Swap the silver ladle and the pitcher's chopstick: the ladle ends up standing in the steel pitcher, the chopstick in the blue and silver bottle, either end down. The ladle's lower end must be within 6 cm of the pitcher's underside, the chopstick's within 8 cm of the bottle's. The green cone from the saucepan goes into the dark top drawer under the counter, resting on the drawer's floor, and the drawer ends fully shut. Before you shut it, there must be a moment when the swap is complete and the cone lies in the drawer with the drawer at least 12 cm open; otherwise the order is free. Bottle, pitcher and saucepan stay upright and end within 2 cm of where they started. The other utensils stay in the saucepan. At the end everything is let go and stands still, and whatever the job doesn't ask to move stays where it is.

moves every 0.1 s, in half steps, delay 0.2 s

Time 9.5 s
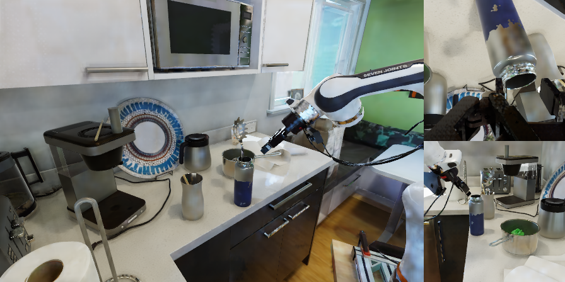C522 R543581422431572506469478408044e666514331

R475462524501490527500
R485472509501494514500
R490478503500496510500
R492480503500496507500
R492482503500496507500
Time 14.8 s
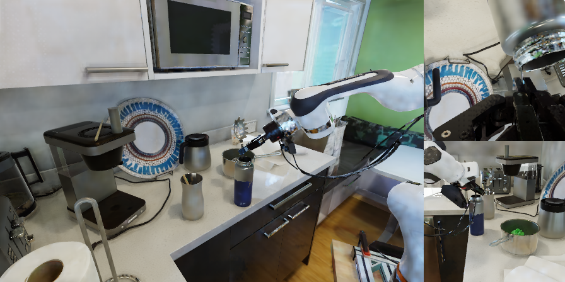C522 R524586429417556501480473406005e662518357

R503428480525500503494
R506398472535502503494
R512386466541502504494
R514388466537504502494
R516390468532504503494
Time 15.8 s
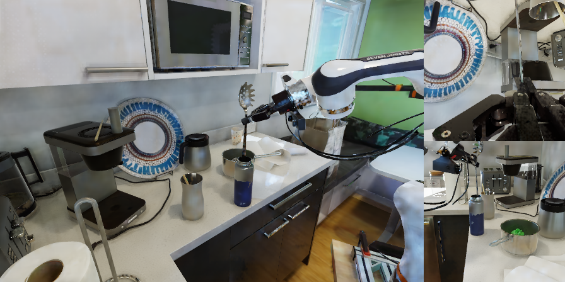C522 R524553422414549514483498401005e669517341

R490388500500500493494
R473422498498498491494
R458450497498496491494
R430484494500492490494
R406506486500488490495
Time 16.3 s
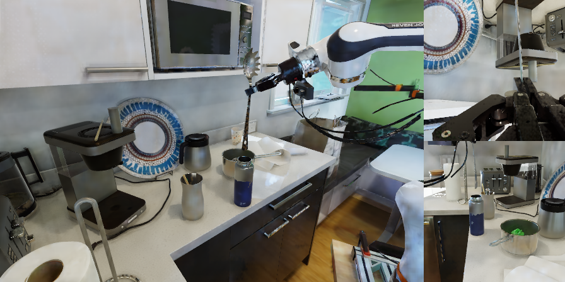C522 R526526421412546511487500401005e669517337

R389528484498484491494
R384540483498482491495
R384544483500480493494
R413532491501486494494
R415528492502486496495
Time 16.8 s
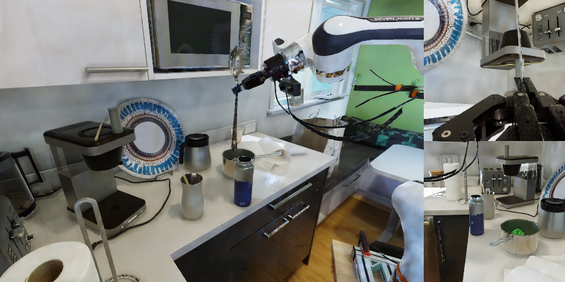C522 R512526417412548502497499400005e662514344

R411528490502486496495
R401532483502482496495
R417528488502486496495
R413530486504486495495
R411530486504486495495
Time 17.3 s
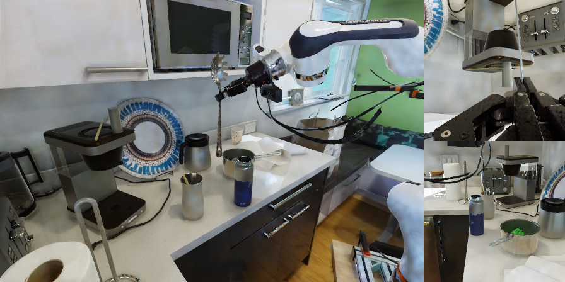C522 R498531414413548492508499400005e652512351

R405530482502484496495
R419526487503488498495
R426522489505490496495
R434516490505490496495
R440514491505492496495
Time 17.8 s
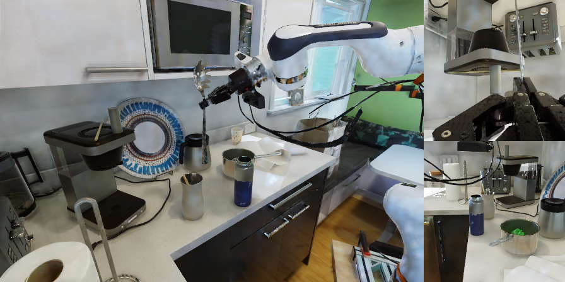C522 R486536411414548483518498402005e640510356

R445512491505492496495
R453510491505494496495
R460506493505496496495
R464504492
R467504493503498498495
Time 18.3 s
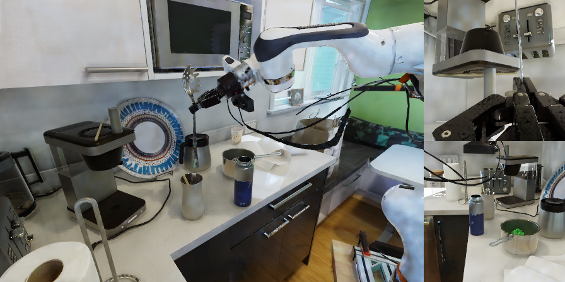C522 R478539409415549478524499403005e632510358

R467504493
R468504492503496498495
R474502492
R480498493
R484496495
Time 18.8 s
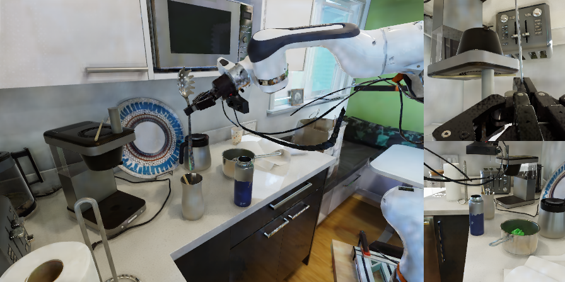C522 R474541408416549476527498404005e627510358

R486496495
R488498497
R492500499
hold
hold
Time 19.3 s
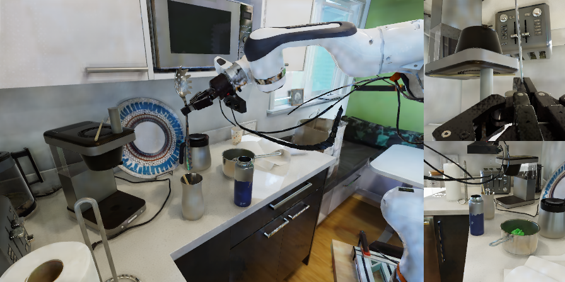C522 R472540408417550476527499404005e625509357

hold
hold
hold
hold
R502498496
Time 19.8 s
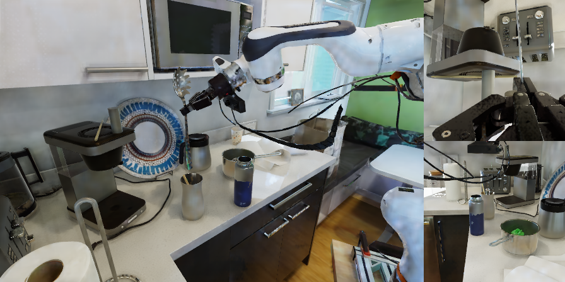C522 R471540408417551477527500404005e624509356

R502498496
R502498496
R502498496
R499502488
R495506481
R494534482
R497562487
R498588494
R497602500
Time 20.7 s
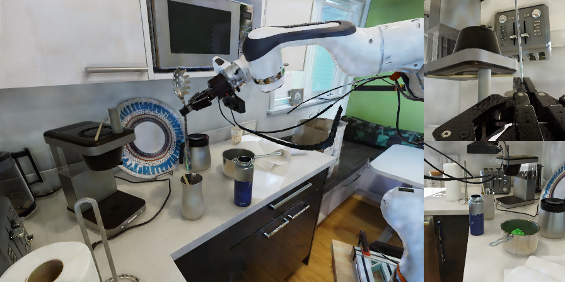C522 R471541406417551476528499404005e624509357

R497594502
R496596505498502501495
R493596508497502500495
R493578510497502500495
R490578513492504496495
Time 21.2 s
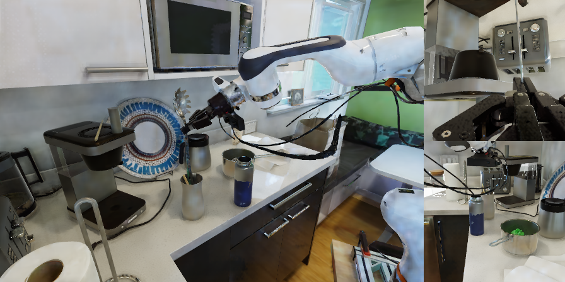C522 R471556405418551475528499404005e624510359

R486580518488504494495
R483582523487504493495
R481576525485504491495
R481560525487504493495
R484534525491504495495
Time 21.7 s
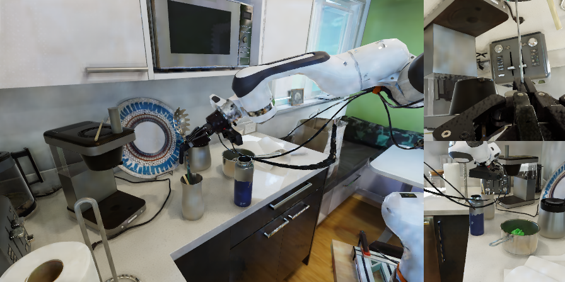C522 R470573407420553471528490405005e621514366

R485524524494504495495
R487518525495504494495
R487516525495504494495
R487514523496504495495
R489512521496502495495
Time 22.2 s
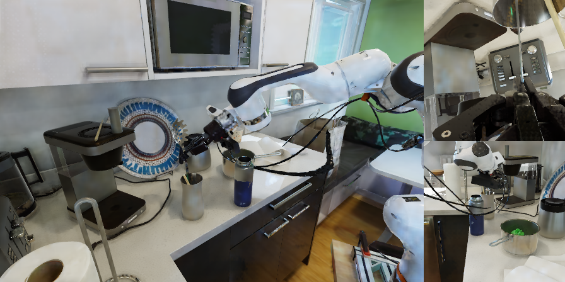C522 R469582408422554468527483405005e618517372

R490512520
R490510520496502495495
R490510520496502495495
R492504519
R492498519
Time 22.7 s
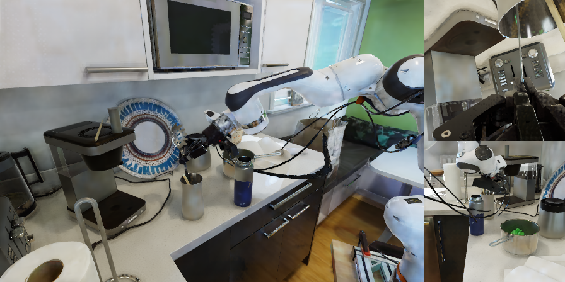C522 R468586409423555466527479406005e617519375

R495496516
R497496515
R497496515
R497496515
R497496512
